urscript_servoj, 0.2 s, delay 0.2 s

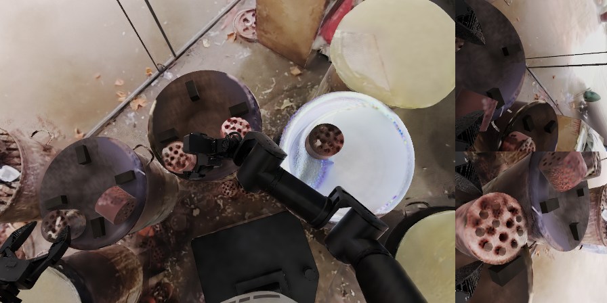R joints -26 -12 40 -89 4 38 45, 475 93 42, 24 73 -64, 95 -31 0, 92. L joints 13 16 46 -132 -16 55 -80, 374 447 204, 75 -31 -59, -38 -93 0, 92. Camera 275 -87 857, 21 4 -98, -28 -95 -10
servoj([-0.4474, -0.2162, 0.6957, -1.5549, 0.0617, 0.6657, 0.7832]) # right
rq_move(0) # right
servoj([0.2212, 0.2877, 0.7948, -2.3027, -0.2875, 0.9684, -1.3943]) # left
rq_move(0) # left

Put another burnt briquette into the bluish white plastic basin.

servoj([-0.4826, -0.2566, 0.7303, -1.6139, -0.0101, 0.7237, 0.7489]) # right
rq_move(114) # right
